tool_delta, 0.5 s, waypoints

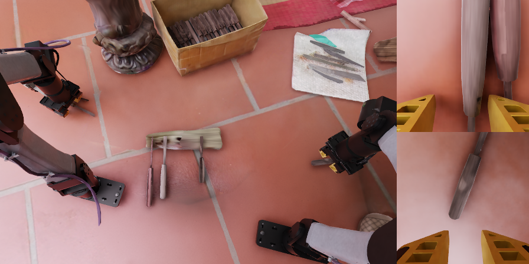R 407 632 154, 7 100 -1, 46 -4 -89, 24. L -409 694 348, -14 99 6, 45 1 89, 42. Camera 709, 3 94 35, 100 -3 0

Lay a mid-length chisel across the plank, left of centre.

R528503509500507540499 L500500500500500500501
